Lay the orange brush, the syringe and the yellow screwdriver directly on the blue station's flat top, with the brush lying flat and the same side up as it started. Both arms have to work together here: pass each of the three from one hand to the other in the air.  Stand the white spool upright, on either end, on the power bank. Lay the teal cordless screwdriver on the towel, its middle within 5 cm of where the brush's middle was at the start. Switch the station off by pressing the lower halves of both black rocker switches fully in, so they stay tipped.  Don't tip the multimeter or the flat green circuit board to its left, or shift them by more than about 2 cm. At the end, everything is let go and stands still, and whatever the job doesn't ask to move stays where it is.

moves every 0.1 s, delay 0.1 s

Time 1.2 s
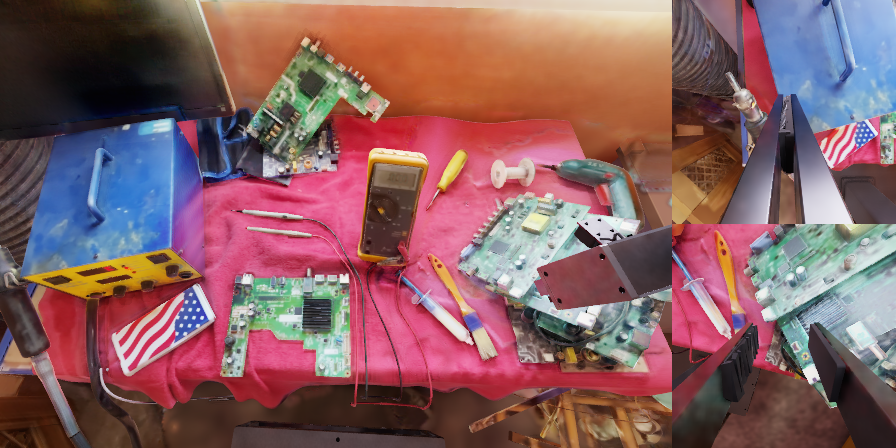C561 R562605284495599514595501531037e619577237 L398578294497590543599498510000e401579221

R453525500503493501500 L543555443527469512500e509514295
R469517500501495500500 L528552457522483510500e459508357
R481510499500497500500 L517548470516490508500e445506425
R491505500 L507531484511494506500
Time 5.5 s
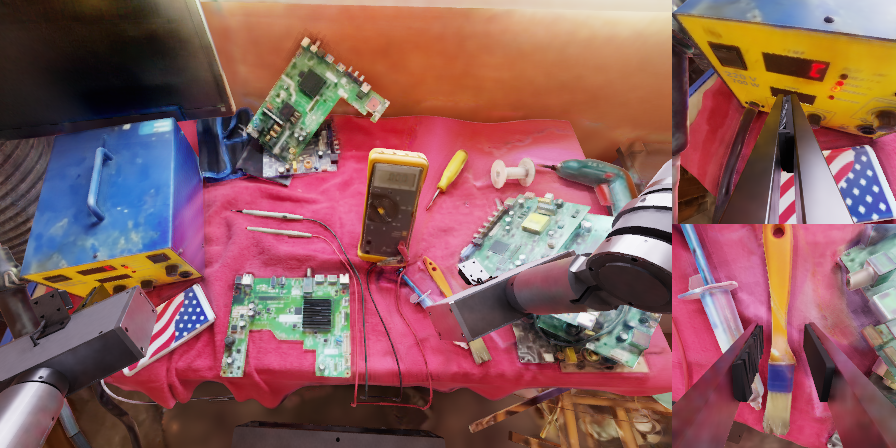C561 R546630283493598517593500537030e613583228 L422608285464565567588501547000e395589181

R501502500499500500471 L545497516
R500500500500500500485 L525498514
R500500500500500500485 L507499513e498500522
R500500500500500500485 L500500510e490502521
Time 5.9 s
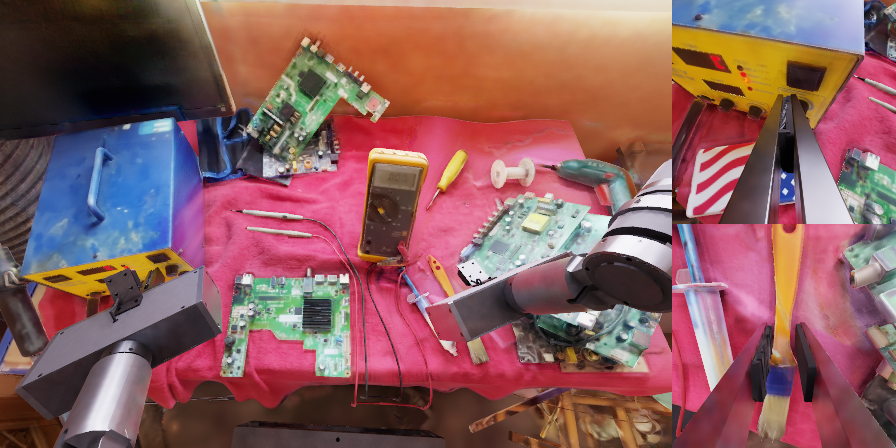C561 R546631283493599516593500537017e613583228 L434607290464565567589501547000e402587192

L498499508
L499500504
hold
hold
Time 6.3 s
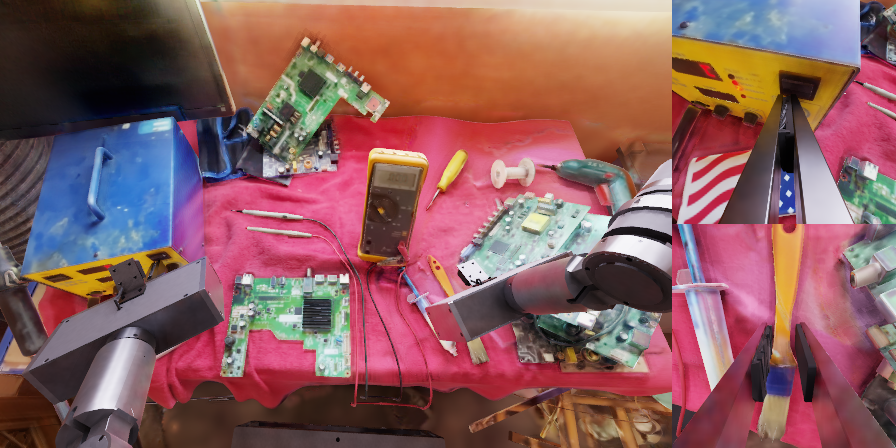C561 R546631283493598516593500537017e613583228 L433607292464564568589501546000e401588196

hold
R500494500 L501500494
R500488500 L503500487
R499472501 L508493486498508501500
R499459500 L512487488496515501500e484504503
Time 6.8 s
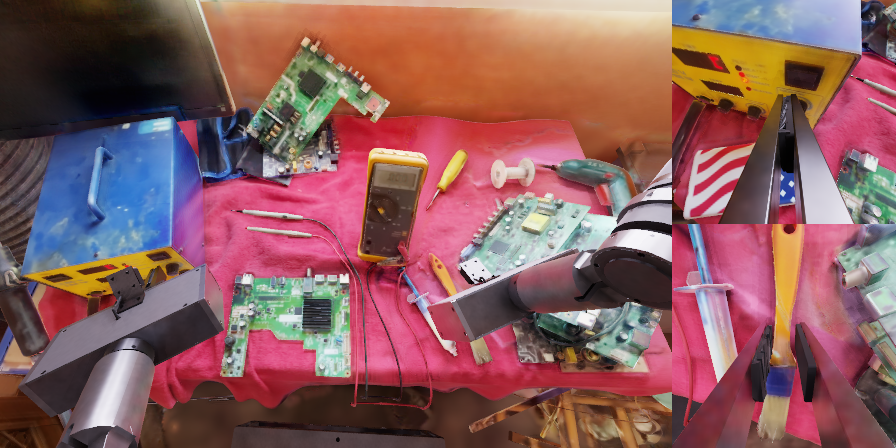C561 R546624283494599515593500537017e612581231 L435605288467565569591502542000e399588196

R491449504502492502490 L515479497494524503540e479504516
R483444507503483504490 L518471508493531505540
R470451513504477506490 L522467513492533504520
R459461517504474507490 L525466515491533504500
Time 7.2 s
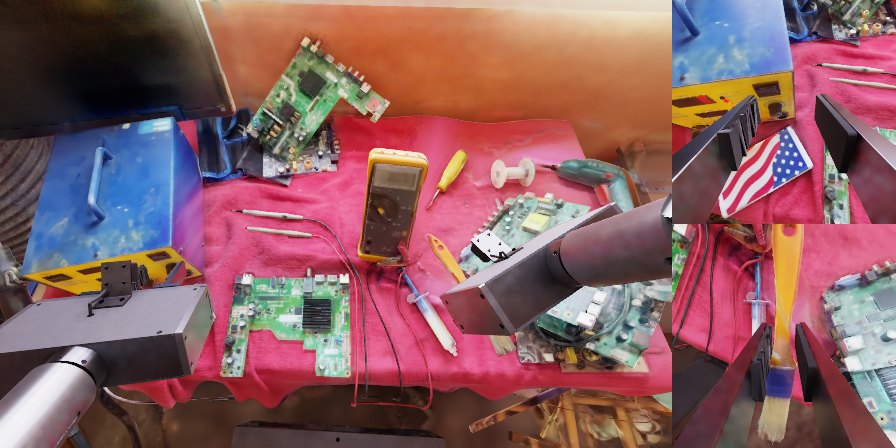C561 R539603286485597517582503557017e608575240 L443595289493572569599510499040e395588204

R456472517504471508490 L524471514492533504500
R456480516505468509490 L522476513492533504500
R453485517505468508490 L521478513492532504500
R449486519504468508490 L522477514492532503500
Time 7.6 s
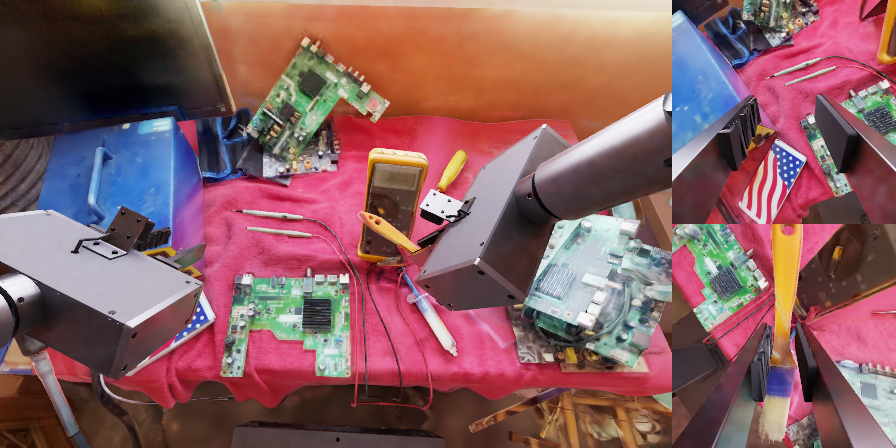C561 R519594294466593512546505589017e602566249 L454585293520581555585513449040e397583222

R452487517504469508490 L524477515491533504500
R457488515505470508490e474478512 L525477516492533504500
R459486515503476506490e468476509 L525476517492532504500
R460485514502484505490 L525477516492532504500
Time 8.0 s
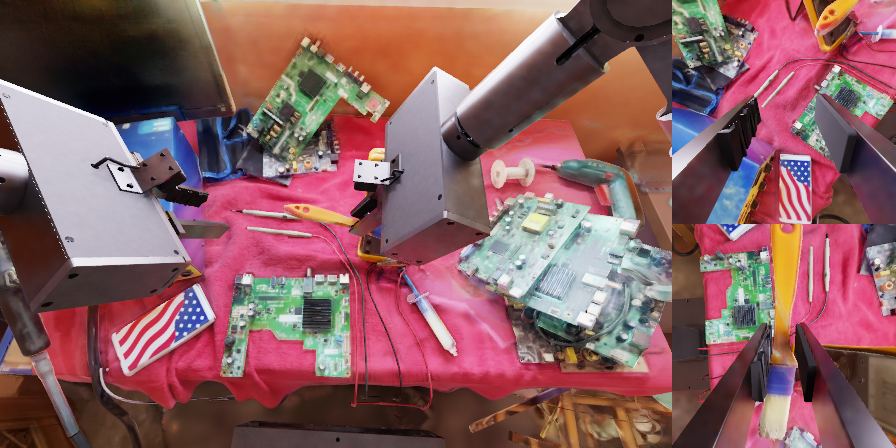C561 R500589302453588499503502600017e593557256 L465576299536589528548508413040e403572243

R471487509502489504490 L523478514493528503500
R484491505501491502490 L519481513493524503500
R493495502500495501490 L513487509496517502500
R498498500e492501495 L507492505498510501500
